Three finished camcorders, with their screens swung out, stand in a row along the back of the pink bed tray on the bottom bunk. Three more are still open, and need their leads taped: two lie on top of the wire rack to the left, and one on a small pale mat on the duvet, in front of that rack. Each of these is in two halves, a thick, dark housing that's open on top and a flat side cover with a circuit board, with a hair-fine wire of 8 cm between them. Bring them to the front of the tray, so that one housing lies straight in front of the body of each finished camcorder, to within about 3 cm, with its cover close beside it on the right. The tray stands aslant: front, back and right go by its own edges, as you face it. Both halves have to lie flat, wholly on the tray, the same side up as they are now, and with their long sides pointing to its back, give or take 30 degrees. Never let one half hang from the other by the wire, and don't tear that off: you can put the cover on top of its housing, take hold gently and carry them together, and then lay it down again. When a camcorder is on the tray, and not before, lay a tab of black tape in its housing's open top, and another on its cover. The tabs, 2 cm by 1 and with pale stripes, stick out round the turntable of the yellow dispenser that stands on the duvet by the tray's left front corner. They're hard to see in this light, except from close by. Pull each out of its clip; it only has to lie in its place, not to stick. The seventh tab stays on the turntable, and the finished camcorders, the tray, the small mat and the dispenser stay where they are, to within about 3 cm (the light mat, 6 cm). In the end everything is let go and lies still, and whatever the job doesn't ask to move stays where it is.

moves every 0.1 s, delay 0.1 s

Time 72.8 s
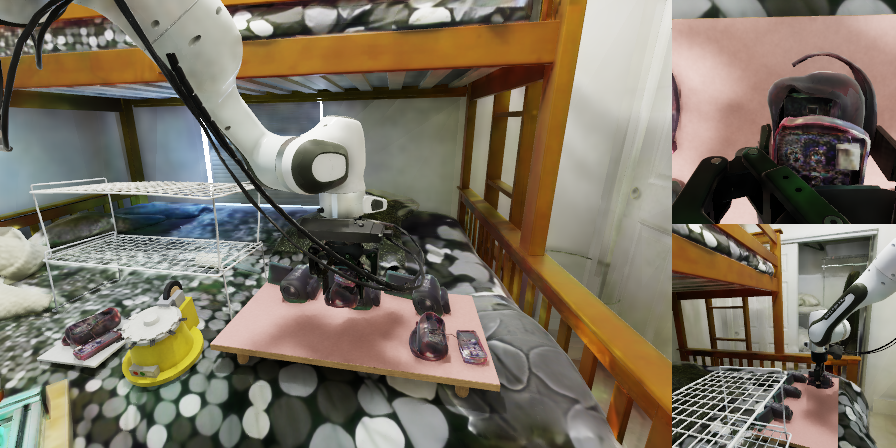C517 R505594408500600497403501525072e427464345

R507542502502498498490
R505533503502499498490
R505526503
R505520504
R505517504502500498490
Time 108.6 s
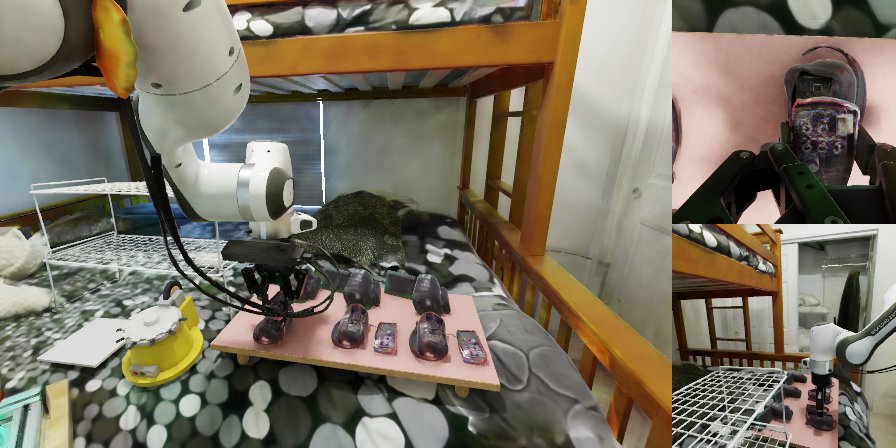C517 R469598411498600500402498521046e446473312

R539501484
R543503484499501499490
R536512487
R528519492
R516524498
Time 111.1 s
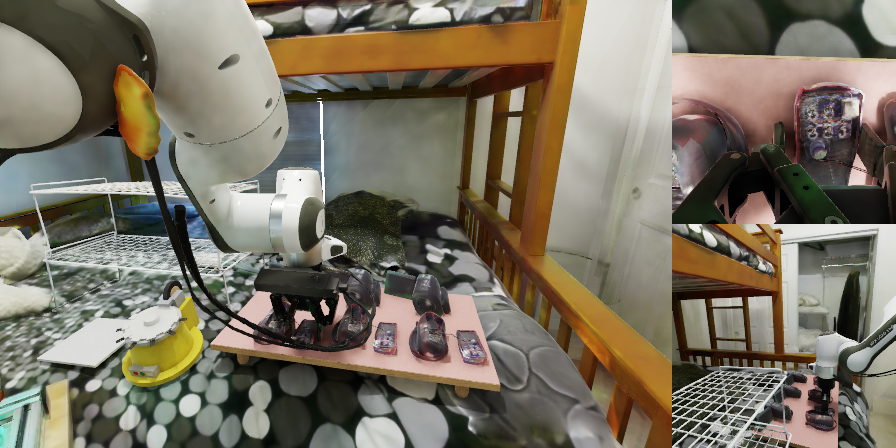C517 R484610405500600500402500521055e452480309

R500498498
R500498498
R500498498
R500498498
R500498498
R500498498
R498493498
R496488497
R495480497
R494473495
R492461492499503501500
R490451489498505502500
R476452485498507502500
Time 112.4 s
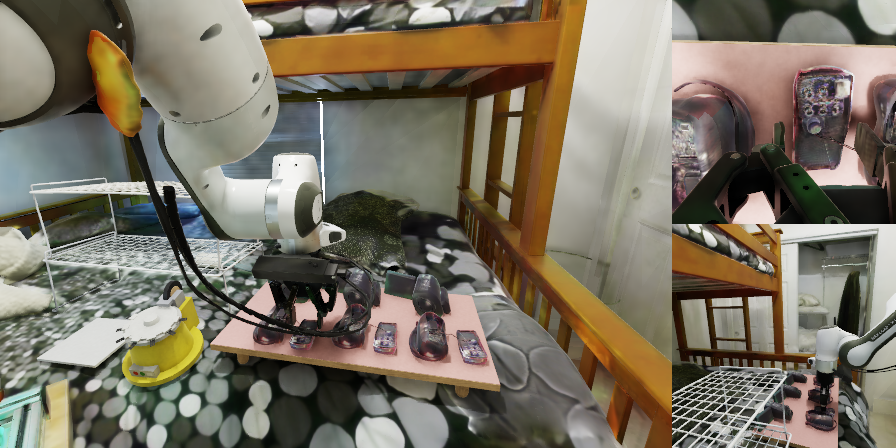C517 R483598407501600503403501524055e447475307

R463458483497509502500
R439474479497511502500
R421486476496514501500e457466486
R410493476497515501500
R405495478498517501500
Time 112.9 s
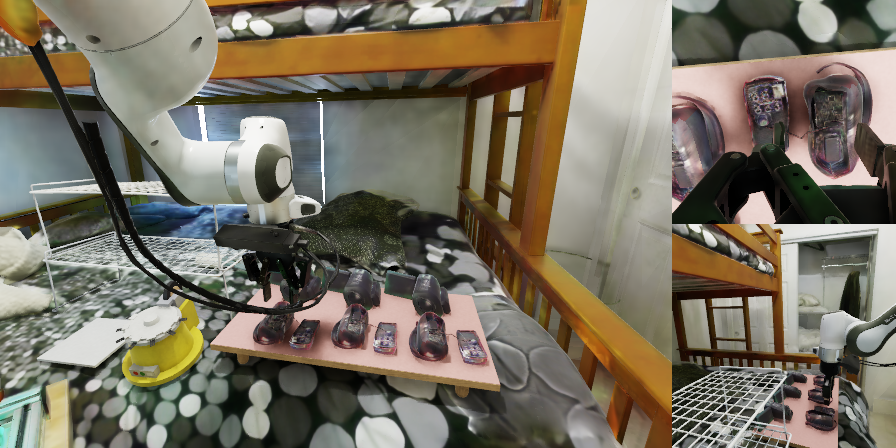C517 R465588404502600502406501535055e437466301

R406495480499517501480
R407494480500518501480
R408494481500518501482
R408494482501518502492
R408499484501518502500
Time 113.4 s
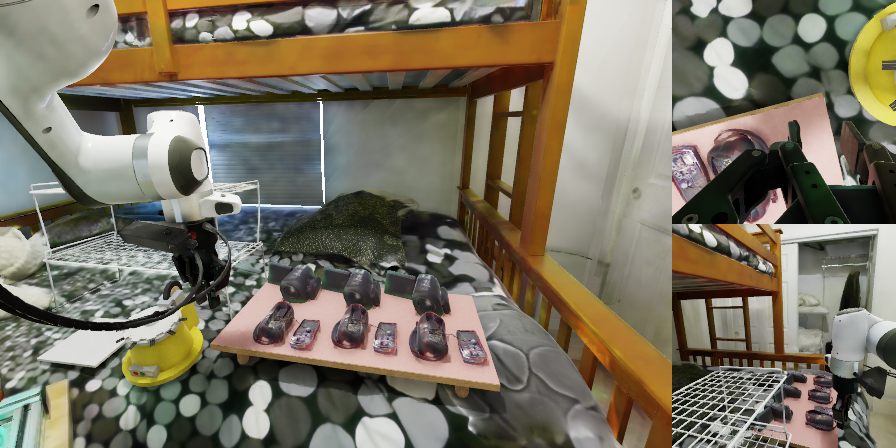C517 R427586398505600501416503555034e425459297

R408503485502518503500e482493493
R411514486502518503500e482489509
R416523486502518503500
R431526486501516502500
R444524488499513501500
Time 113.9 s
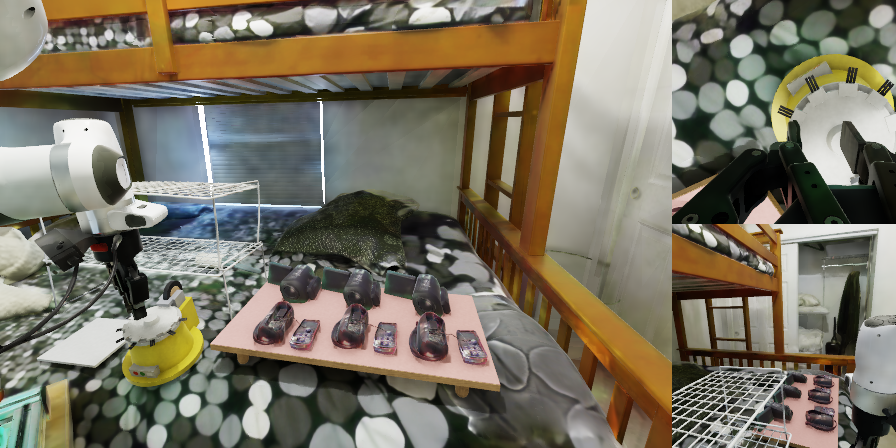C517 R396592394503600504428499570034e419455300

R466516492498509501500
R483509496498506500500
R493503499499504501500
R496500500499503501500
R496498500499503502500
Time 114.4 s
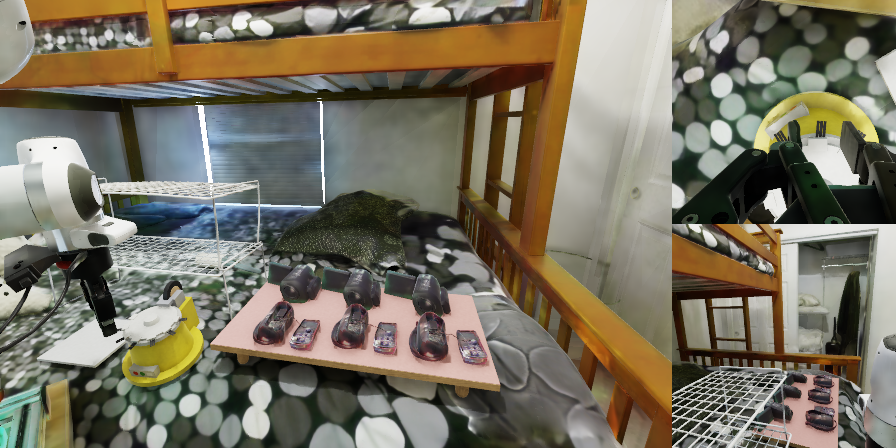C517 R391595393504600503431501573034e415453307

R496498500499503502500
R497498501
R498498501
hold
hold
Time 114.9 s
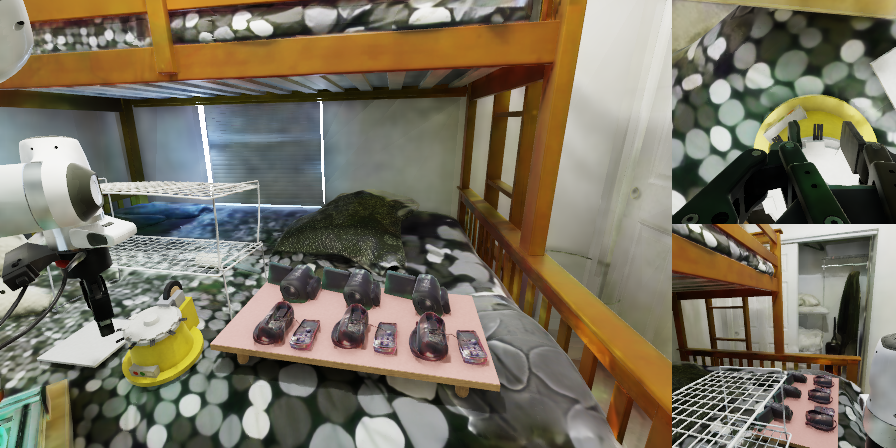C517 R390595393502600502433500575034e415453308

hold
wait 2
R502510502500500499492
R504519504500500500492
R504525505500500500493
R505527504
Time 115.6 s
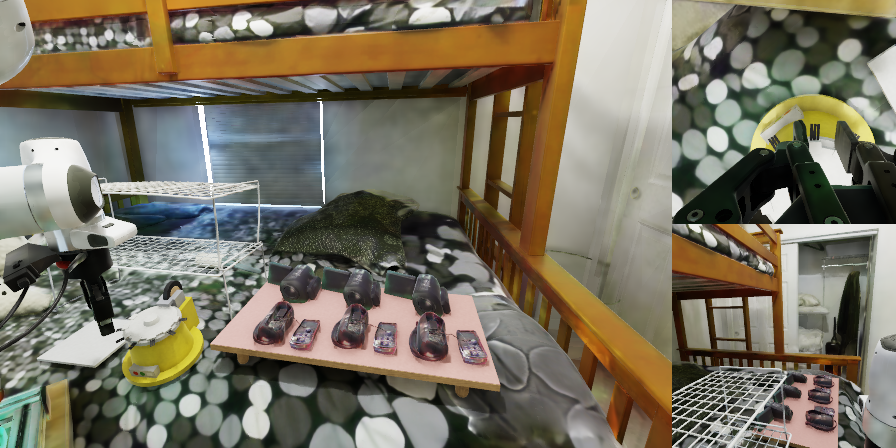C517 R389598393501600503434499575026e412452313

R505527504
R505525505
R505518505
R506512504
R506507503
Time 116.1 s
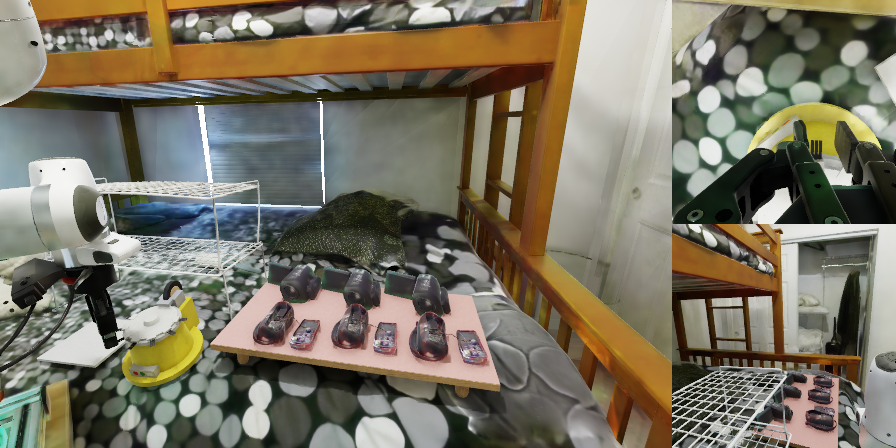C517 R389604394503600502434500575026e406450323

R505504502
R504503501
R503502500
R501501500501500500474
R499501499500500500474
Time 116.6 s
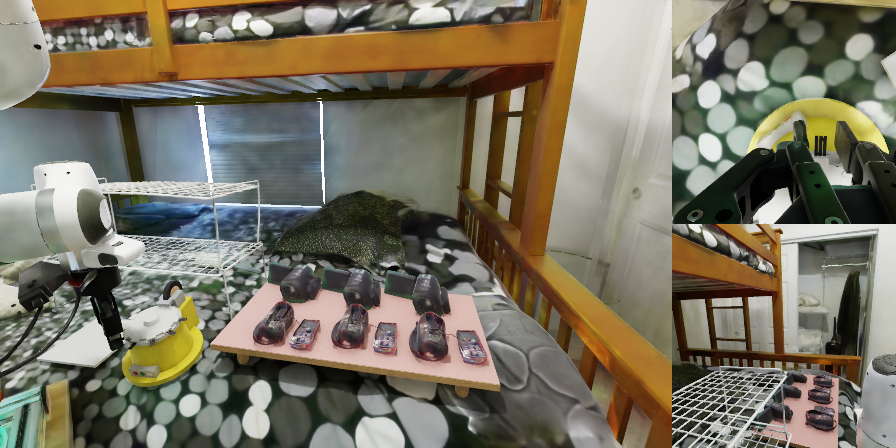C517 R391605395503600502434500575024e404450325

R499500499500500500477
R499500499500500500486
R496500496500500500493
R492501492500500500493
R489500489500500500493
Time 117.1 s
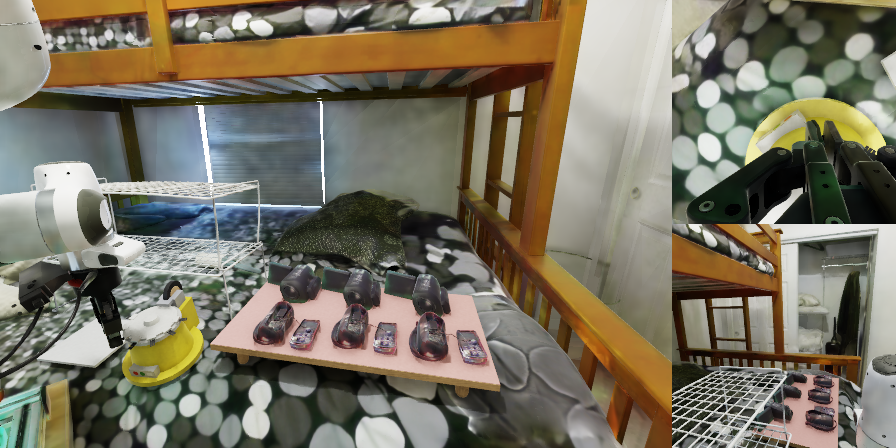C517 R390605395502600502434500575008e404450325

R486499488
R489488491
R492478495
R496478497
R499481497e528506464
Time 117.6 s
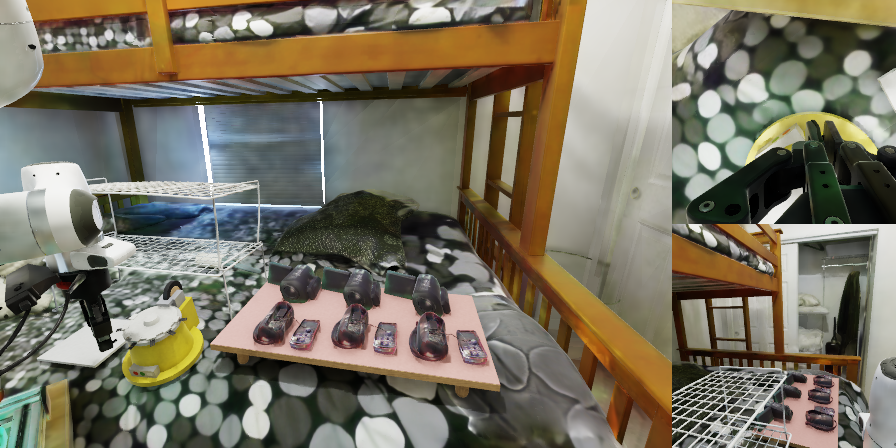C517 R387604393503600502432501574008e406450323

R501486496e522505472
R502491495
R502494494
R503496494
R503496495
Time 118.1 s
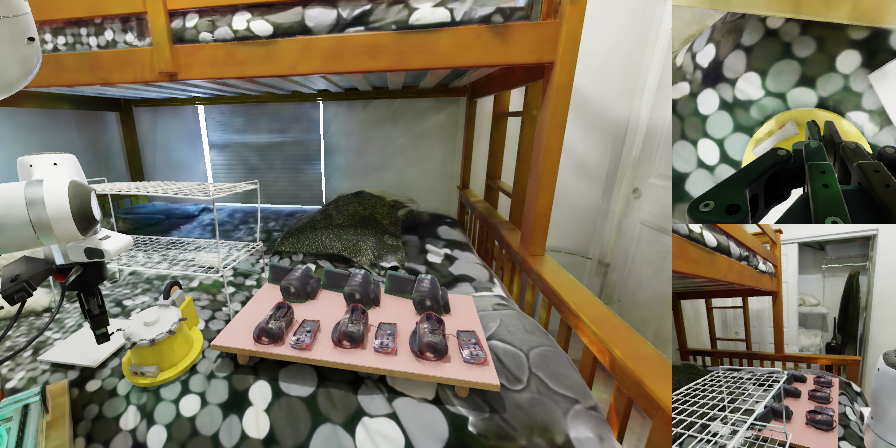C517 R387601393502600502433500574008e410451317

R501497497
R500498499
hold
hold
hold
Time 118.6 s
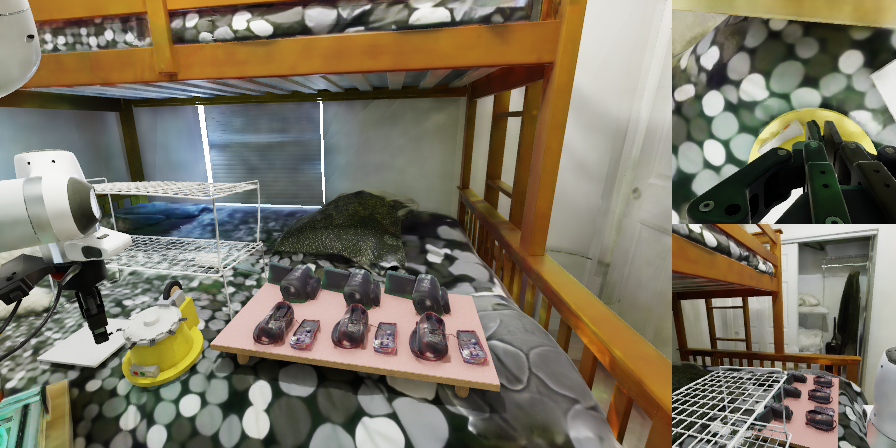C517 R387600392502600503434499575008e413451313

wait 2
R505485499
R510469497500499499493
R524454500501498500493
R534443503502497502493
R552454505502495504493
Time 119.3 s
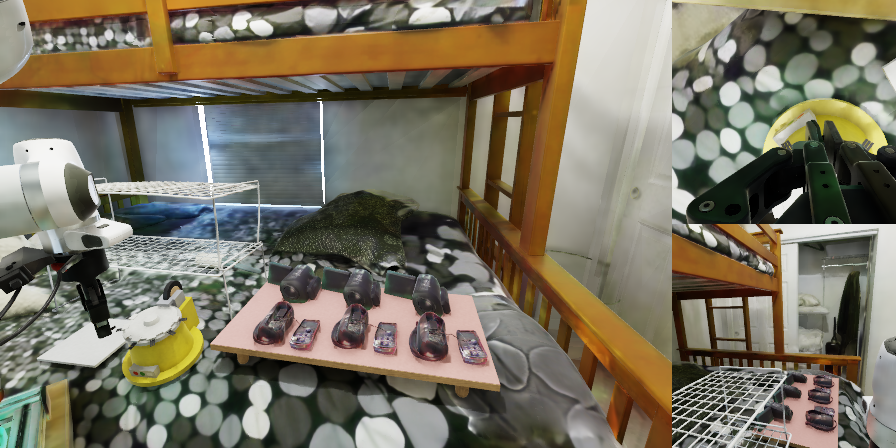C517 R393592391506600500434504575008e417455303

R564468505502494505493
R575485503502494505493
R582496501500493504493
R586500501500493503493
R589501502499493502493
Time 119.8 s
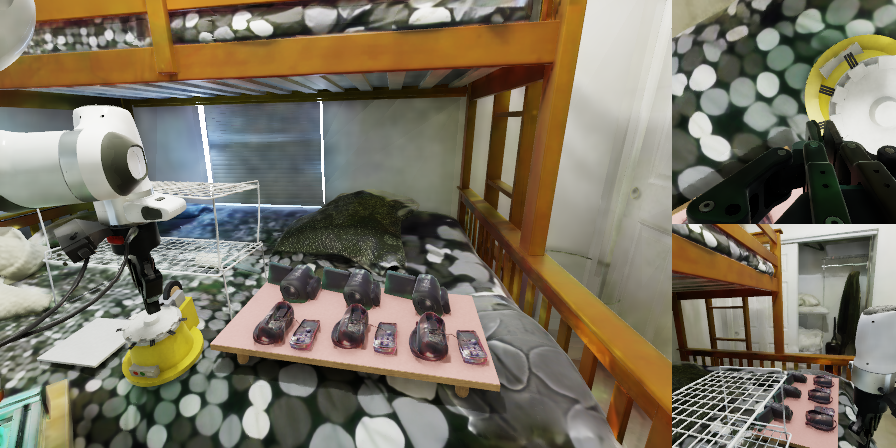C517 R421584391502600502431500572008e422462286

R591501503499493501493
R593502504498493500493
R595502504498493499493e509491533
R595502506497492499493e512491539
R595501508497492499493
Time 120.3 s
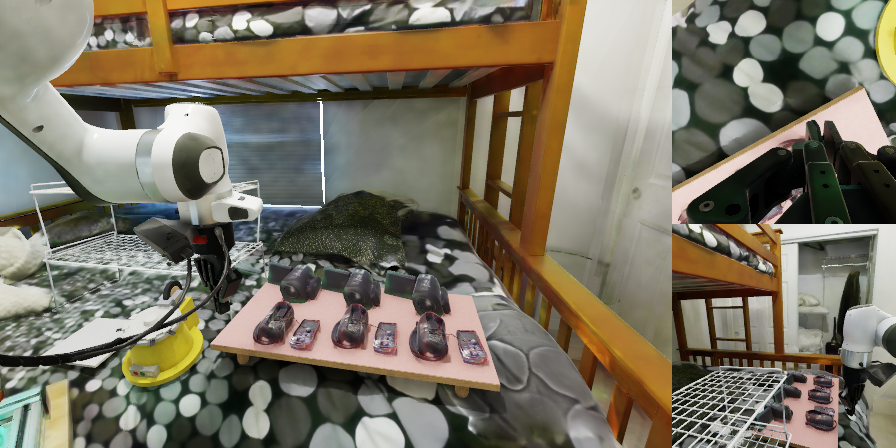C517 R458585390501600503427499568008e427464288

R595500511498493500493
R596498512498493500493
R597497512498493500493
R596496512499493500493
R596496513499494501493
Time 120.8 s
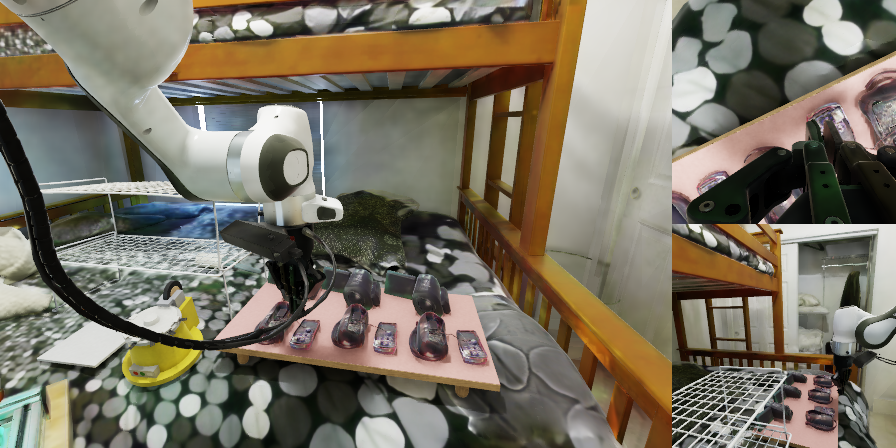C517 R493586389502600500423502564008e437468297

R594496514500494502493
R594497515501493503493
R594498515502493503493
R596498516503493503493
R592501515503493503493
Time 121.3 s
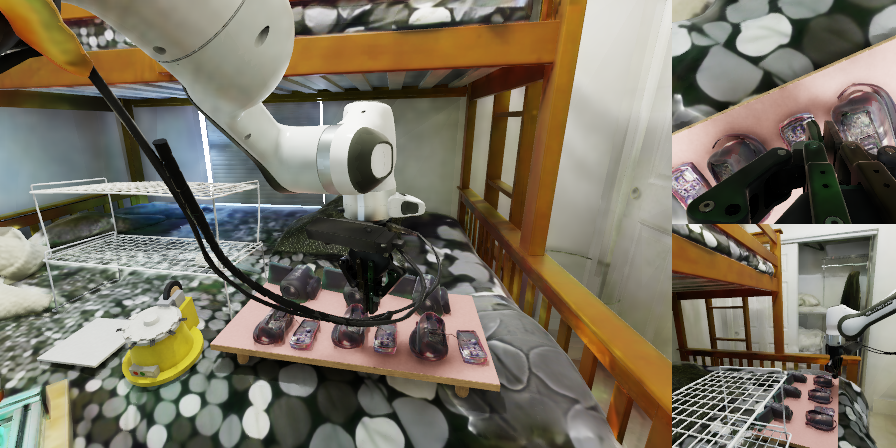C517 R525585389501600497420502560008e450480304

R588504514503493502493
R571514514503494501493
R556521514503495500493
R537525514502496499493
R526524514502496499493
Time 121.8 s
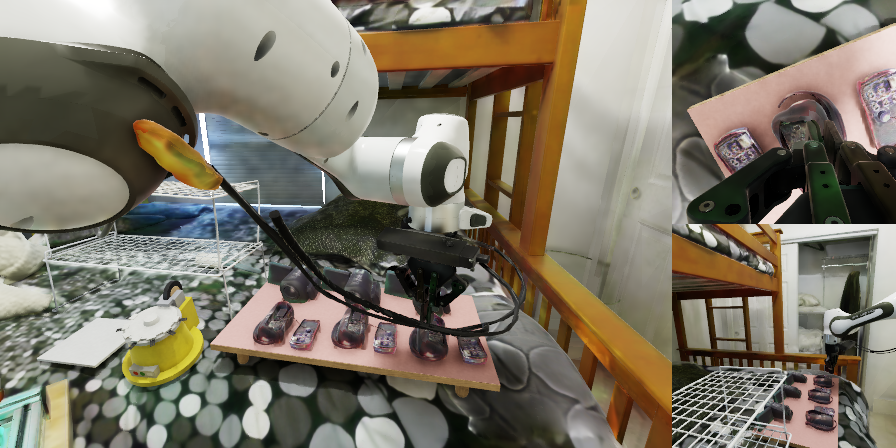C517 R543593388498600498419499558008e460493309

R518517513502497498493
R516509512502497497493
R516499512502497496493
R500500500500500500493
hold
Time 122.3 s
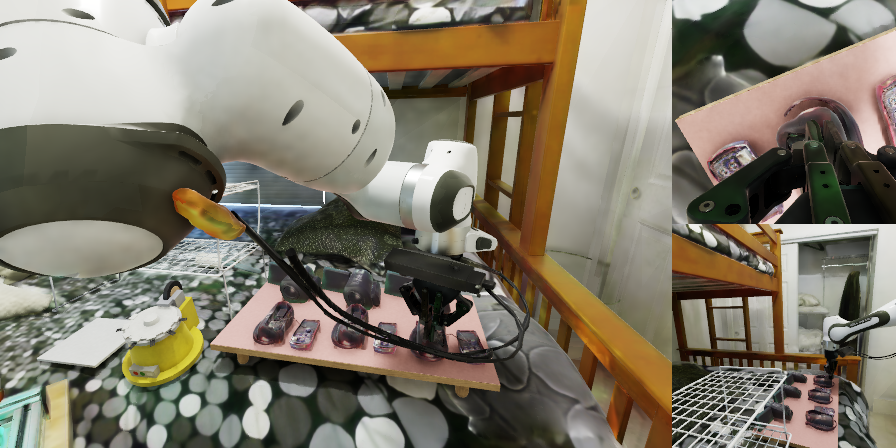C517 R543600388496600498419498558008e462498311

hold
hold
hold
R503496502500499500515
R505492504501499499515
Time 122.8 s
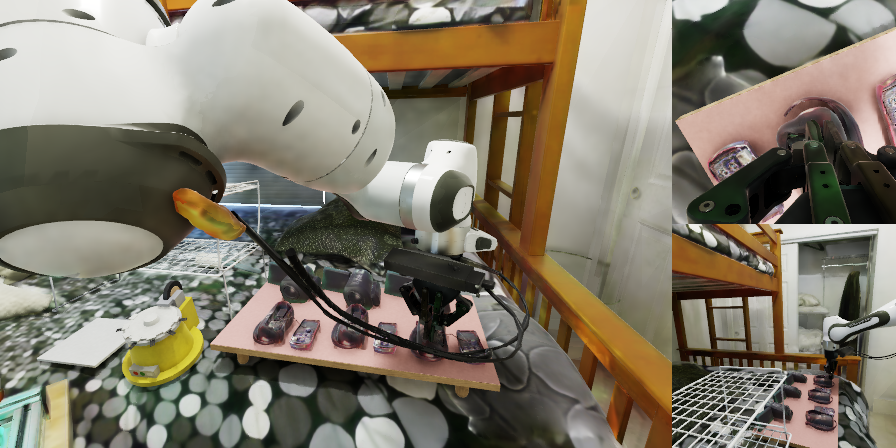C517 R543600388496600498419498559008e462499311

R510490508501498498514
R514490513502496496506
R517492516503496495500
R518494517503495495500
R518494517504496495500
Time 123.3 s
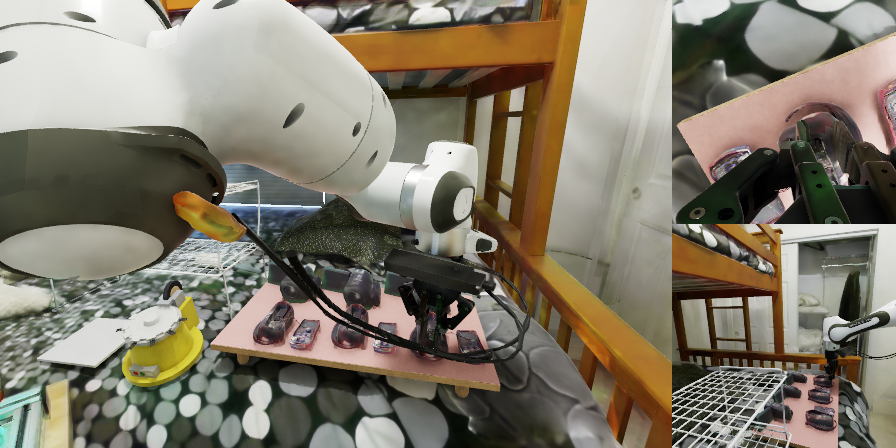C517 R543600387495600497419498558022e463499311

R518494517504496495500
R518494517504496495500
R518494517504496495500
R518494517504496495500
R518494517504496495500
R518494517504496495500
R518494517504497495500
R518494517504497495500
R518494517504497495500
R517494517504497495500
R517494517504497495500
R517494517504497495500
R500500500500500500500
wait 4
R500495501
R500491500
R500487501
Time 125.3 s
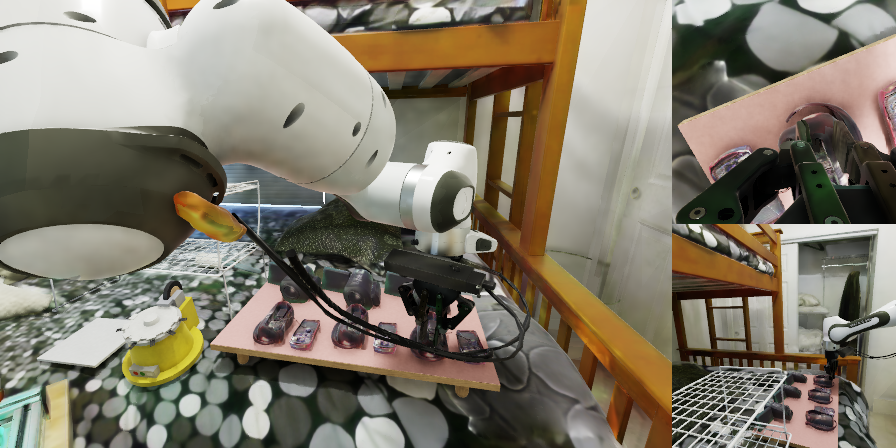C517 R542601386494600496419498558022e463499310

R503481504
R505480508
R505480509502499498500
R505481509502499498500
R505482509502499498500
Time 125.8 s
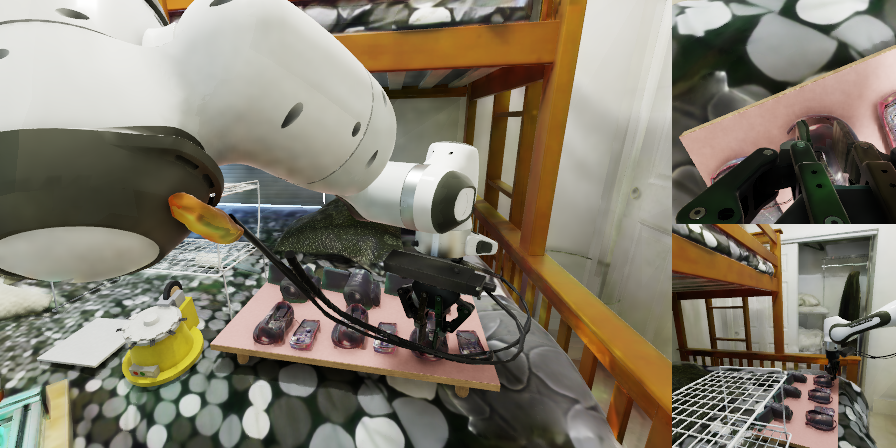C517 R542600385493600495419498559022e462498310

R505482509502499498500
R505482509502499498500
R505484508
R504488505
R503493503
R502498502
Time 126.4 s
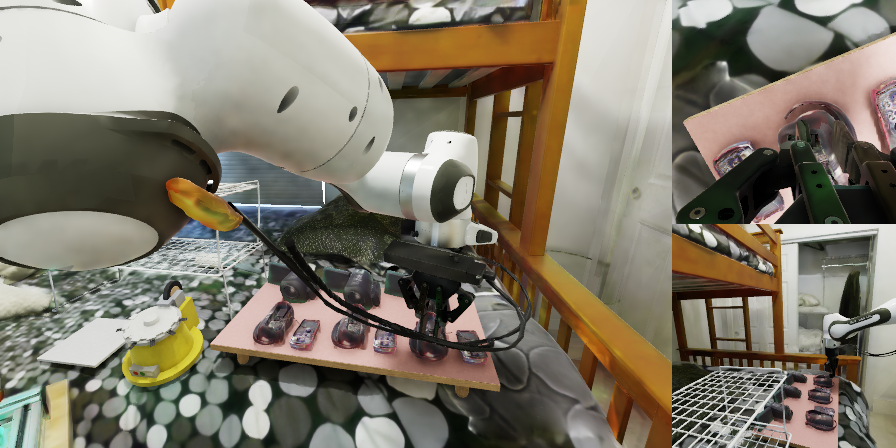C517 R543596387495600496419498559022e462497310

R501502501
R501503501
R501504501
R502504501
R502503501
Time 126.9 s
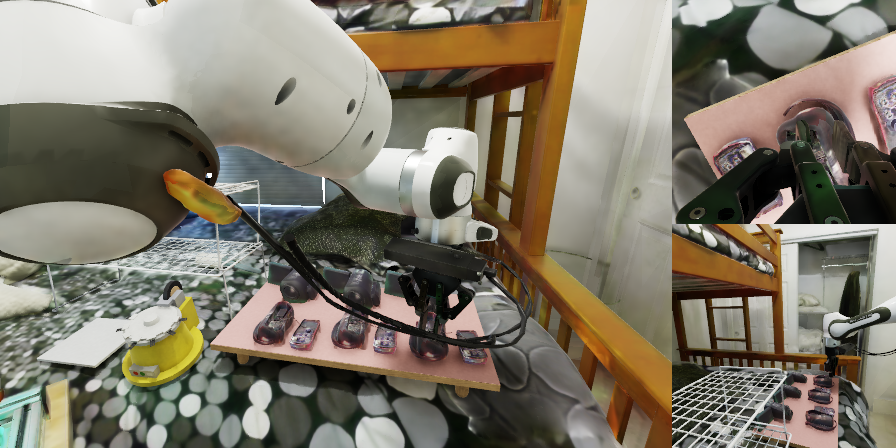C517 R543595387495600496419498558022e462496310

R502502501
R502501501
hold
hold
hold
hold
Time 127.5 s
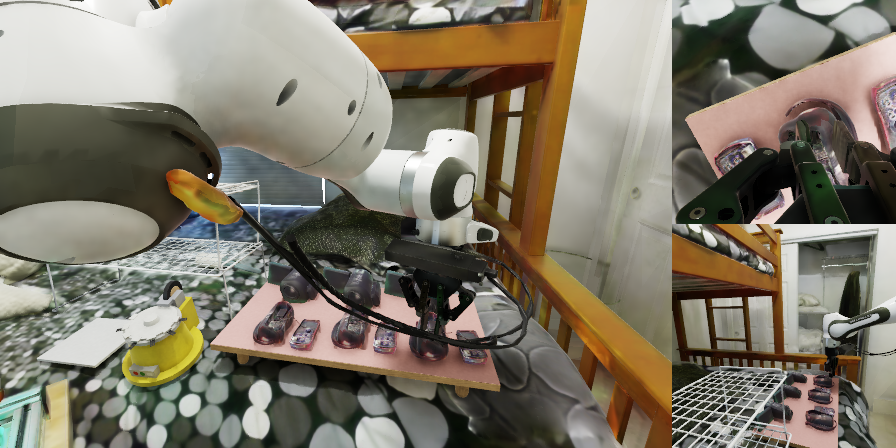C517 R543596387495600496419498558022e462496311

hold
hold
R499493500500500500540
R499485500500500500540
R499478500500500500540
R498471499500500500540
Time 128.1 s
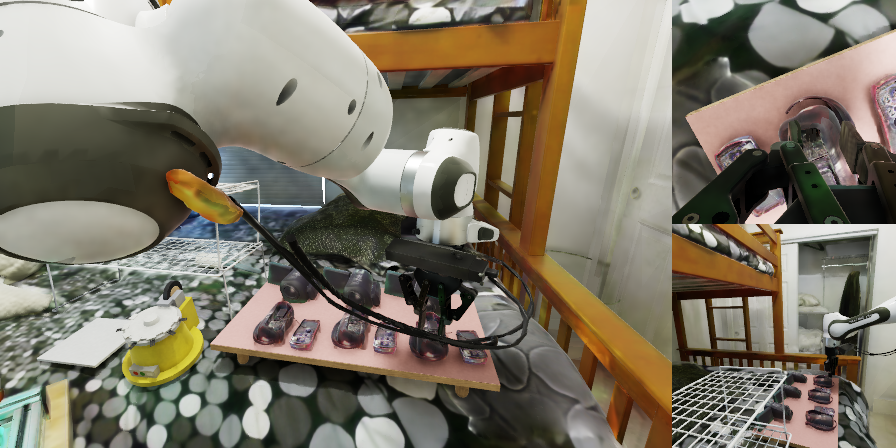C517 R544594388495600498419498558042e461496311

R497468498499500500540
R495467495498500501536
R494475493497500501528
R493483492497500501519
R493490492497499502511
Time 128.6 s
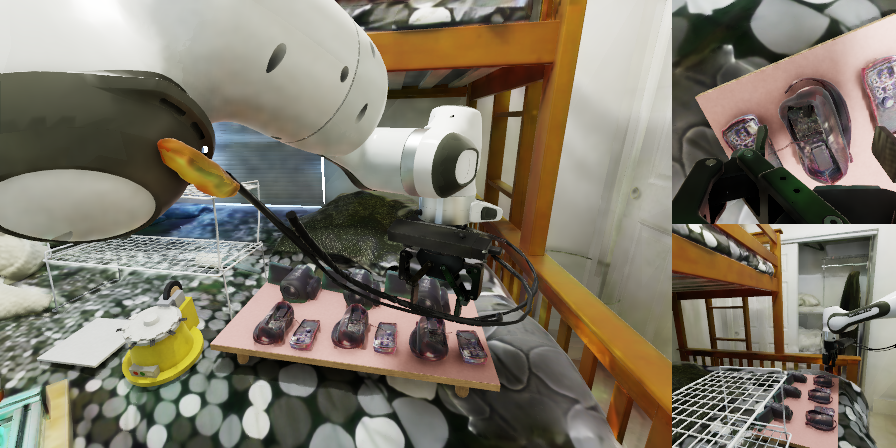C517 R545586389497600499419499558086e460493311

R492493492498499502500
R492494492498500502500
R492494492
R493494493
R494496495
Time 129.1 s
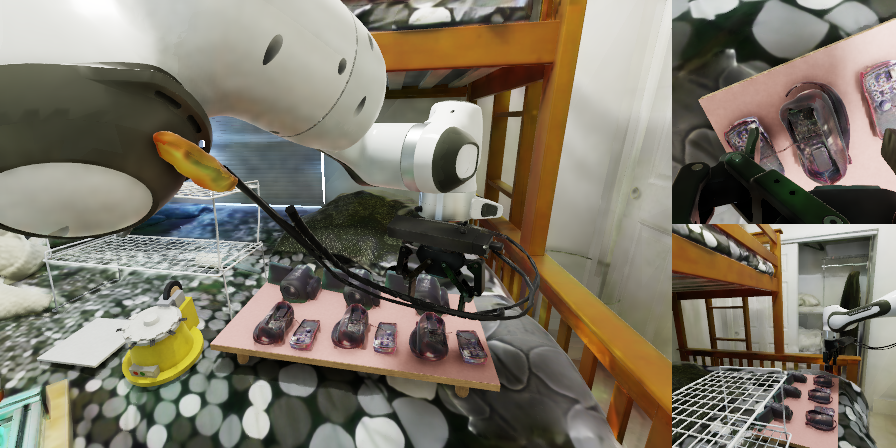C517 R544585388496600498419498558087e460493311

R496498497
R497500499
R498500499
hold
hold
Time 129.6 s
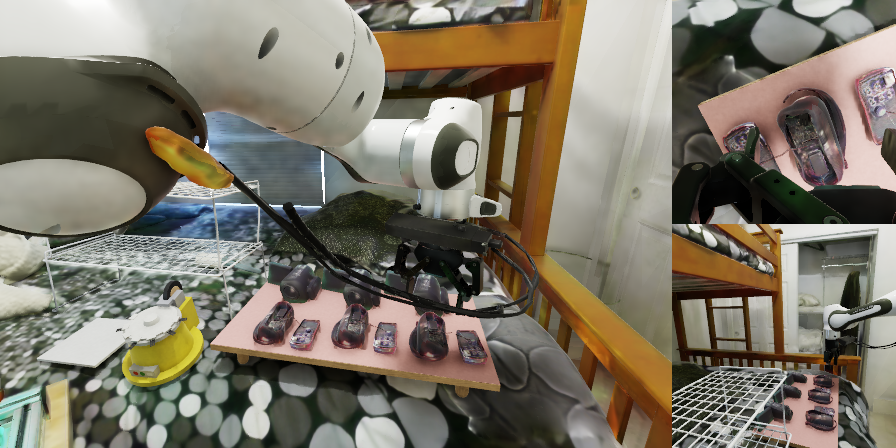C517 R543585387495600497418498558087e460492310

hold
hold
hold
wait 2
R485500500500503500460
R470499499501505499460
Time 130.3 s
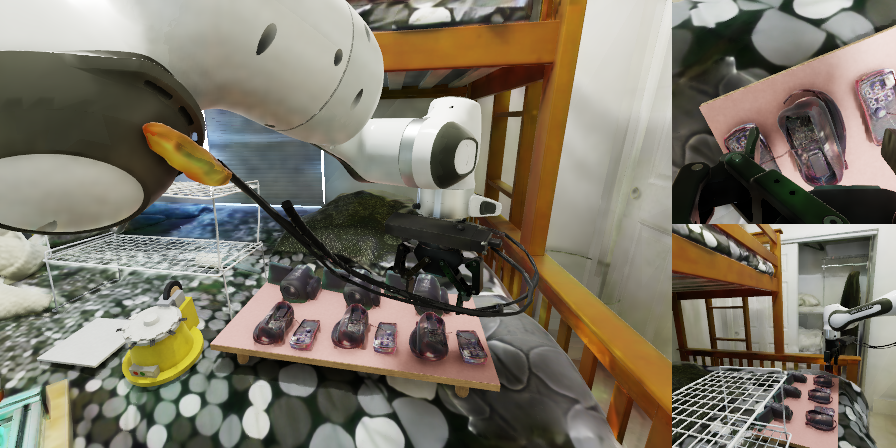C517 R541585387495600496419498559080e458489308

R445498501501508499460
R428498502502511498460
R415498502502513497468
R409498501502514497477
R407499500501514497487
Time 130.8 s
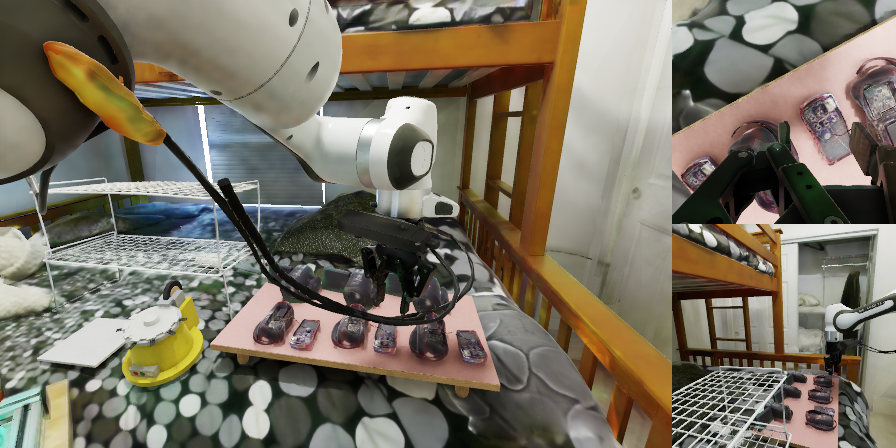C517 R515584390494600501429496570036e449479301

R407500499501514497500
R409500500501515496500e452458487
R411500502501515496500e453462490
R412500504502515496500
R414499506502515496500
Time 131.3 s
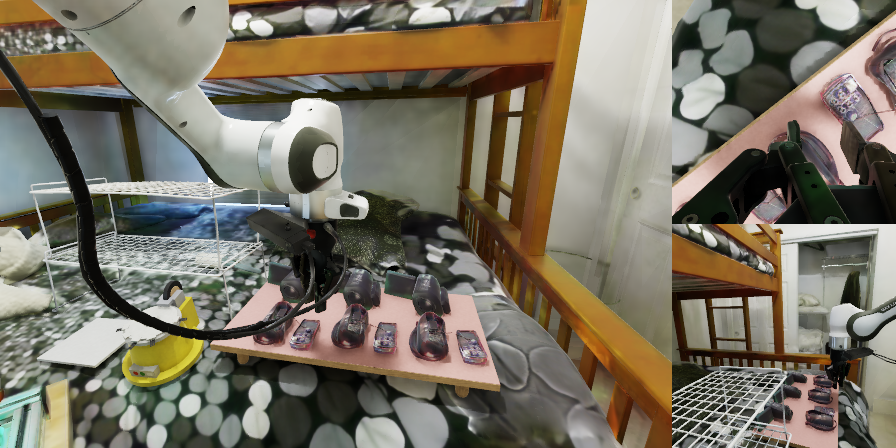C517 R483584392496600502442496581035e436467295

R415498507503515496500
R416497509503515497500
R417496510504515497500
R418495512505515497500
R418494513505515497500
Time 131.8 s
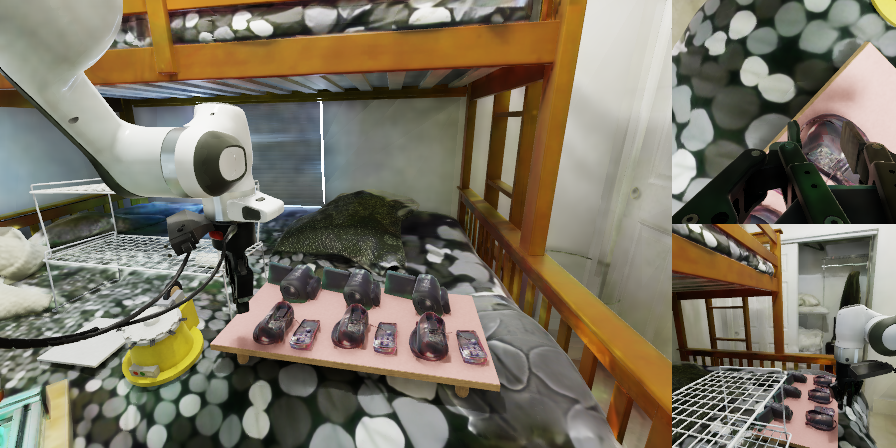C517 R445585393500600502460499592035e422459293

R418493514506514498500
R419492515507514498500
R421490516507514499500e484495495
R435489516507511500500e488497496
R450488516507509500500
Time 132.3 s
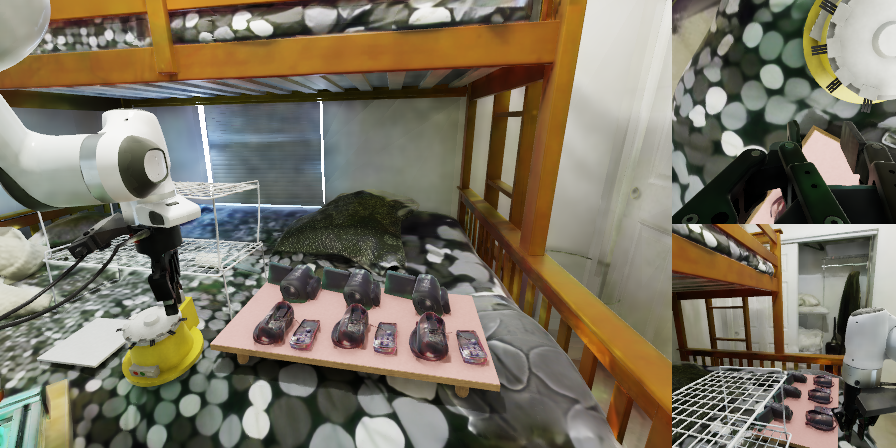C517 R417586395504600502475499597035e416456294

R473488515507506500500
R487488514506503500500
R496488513506501501500
R498488513505500501500
R499488513505500501500
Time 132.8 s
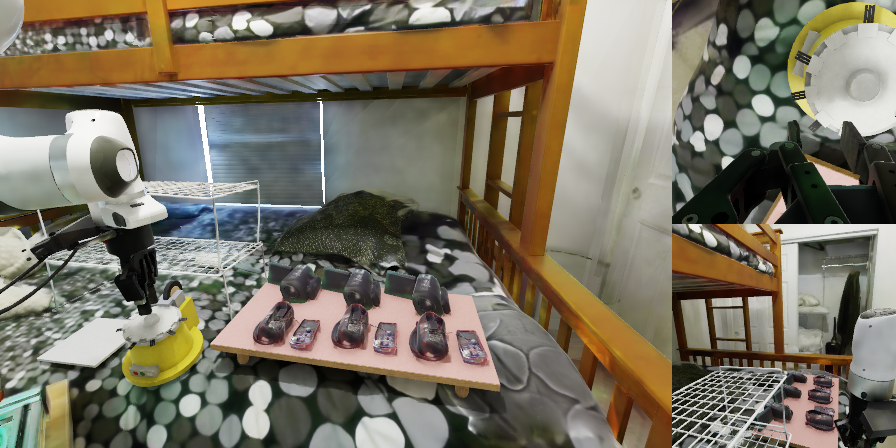C517 R410585396505600503479498598035e414455294

R499488513505500501500
R500489512505500501500
R500491509504500501500
R501493505
R500496502
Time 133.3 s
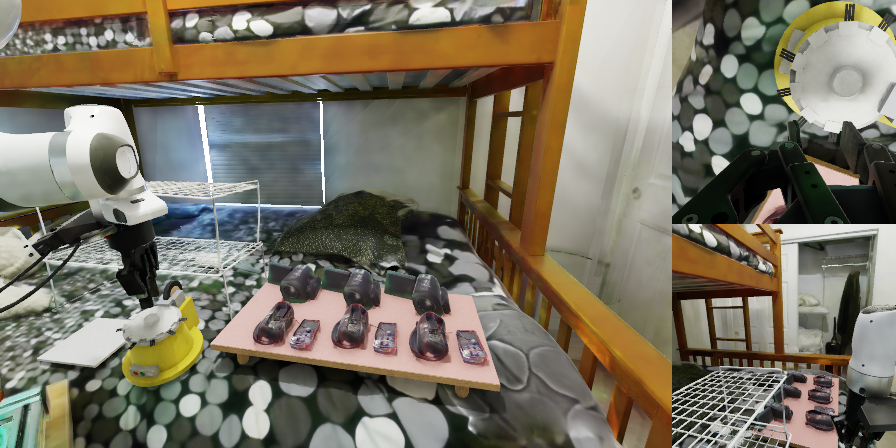C517 R410583399504600508480493598035e414455293

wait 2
R500502498
R501502498
R501502498
R501502498
R501502498
R501502498
R501502498
R501502498
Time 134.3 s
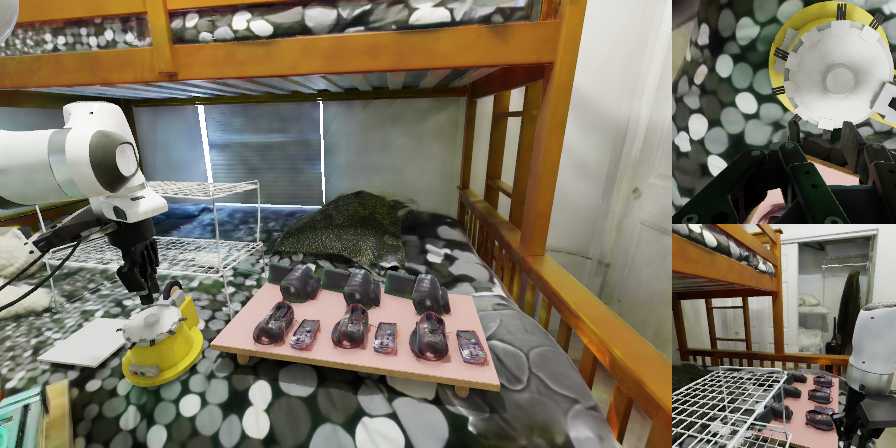C517 R410582399503600509480492598035e414456292

R501502498
hold
R499500500e498498503
R495498503e491495505
R488497506501500499500e482491509
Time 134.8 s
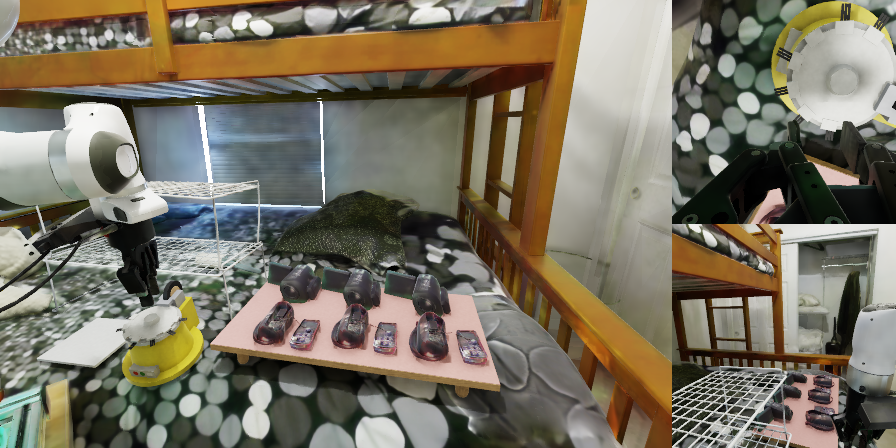C517 R410583399503600508480493598035e412455294

R481498509e472487516
R474502512e463483523
R468508513502500498500e457482530
R466515512e454482537
R465522509e454485540
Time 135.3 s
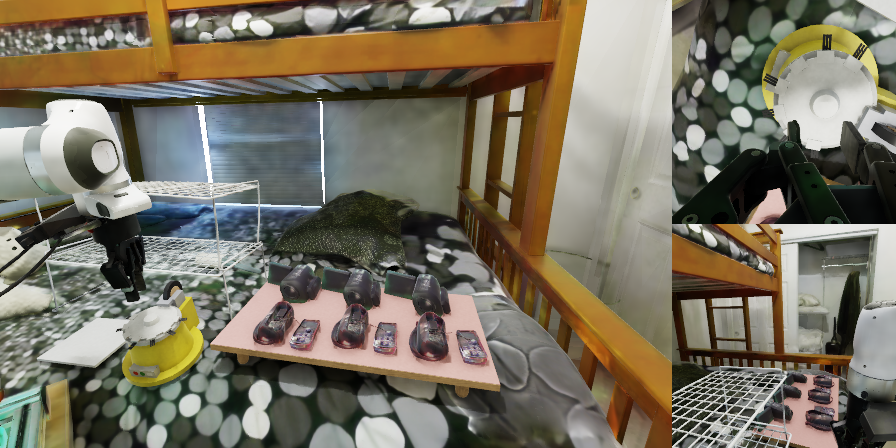C517 R400582401504600508480493598035e402451299

R465527506500500500500e458488542
R468529503e464491541
R472528501e471494537
R478523501501500501500e478497531
R485516502e485498522
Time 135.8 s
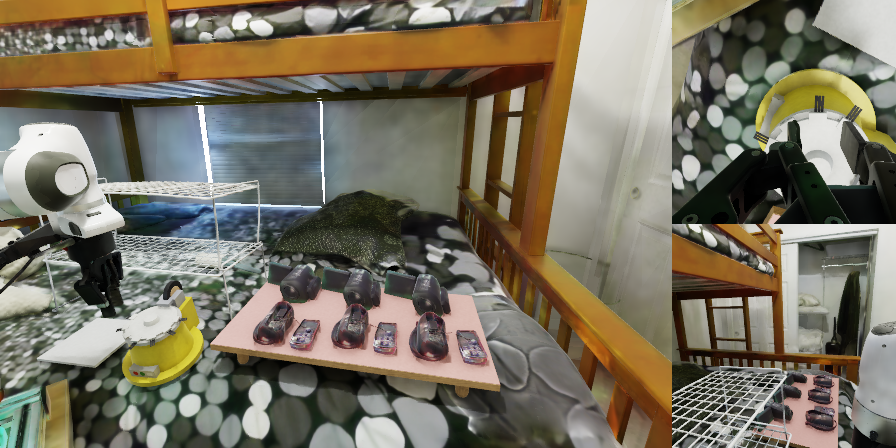C517 R387591400504600506480495598035e390448310

R492509504e492499513
R497503505
R499500506
R499499506
R498499506
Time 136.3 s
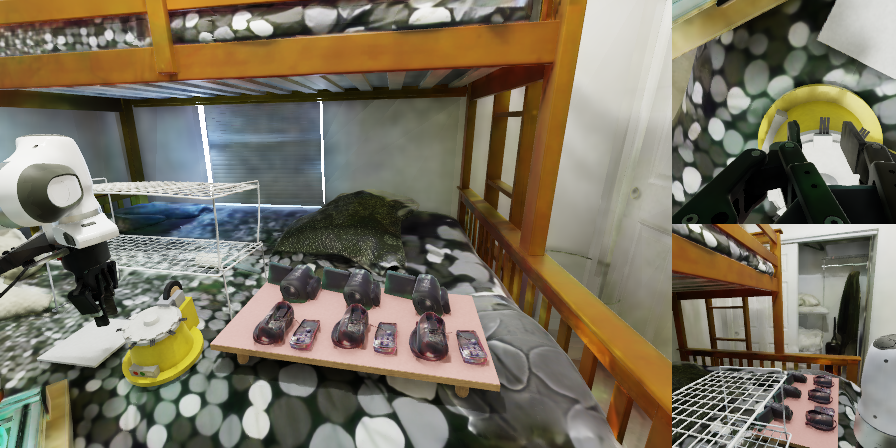C517 R386594400504600505480496598035e387447314

R498499506
R498499504
R499500502
hold
hold
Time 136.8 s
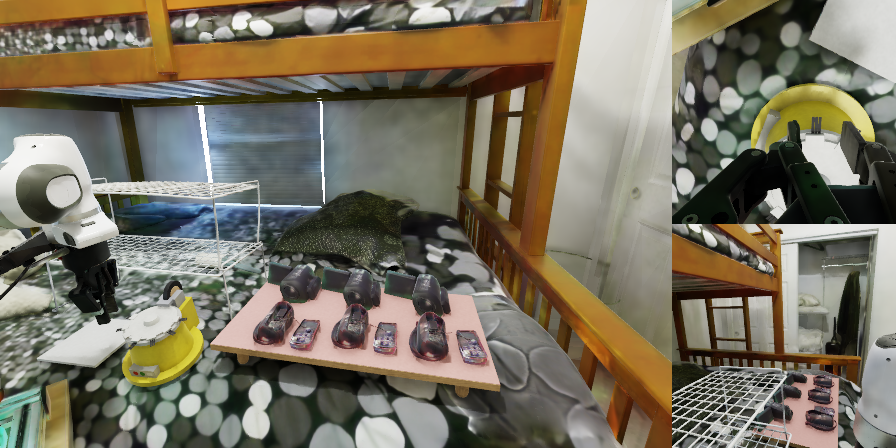C517 R385594401504600508480493598035e387447315

hold
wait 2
R499509502499499500492
R499519505499497500492
R500524505499497500493
R501526505
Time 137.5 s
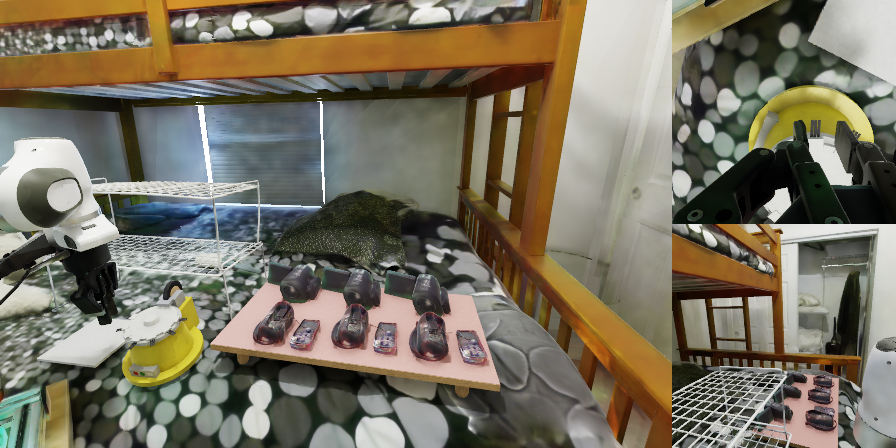C517 R385596402503600508478492597026e387447318

R502524505
R503521506
R503514507
R502508506
R501503506
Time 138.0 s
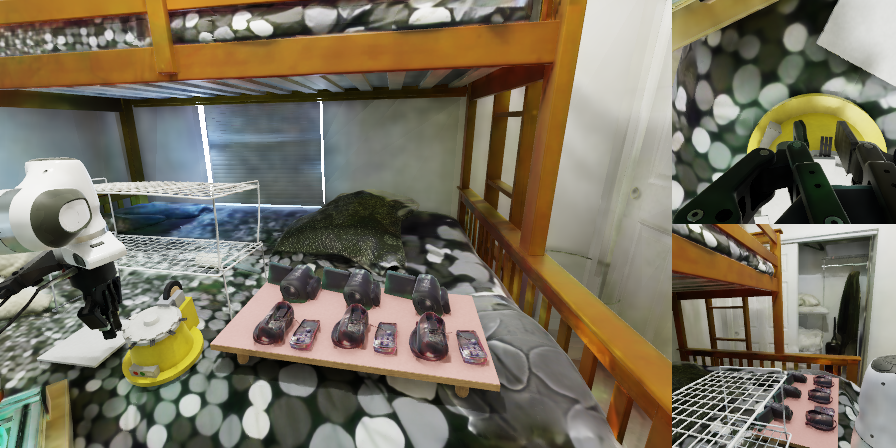C517 R386604402502600507477493597026e387448328

R500500506
R500499505
R500499505
R500500503500501499474
R500500502500501499474
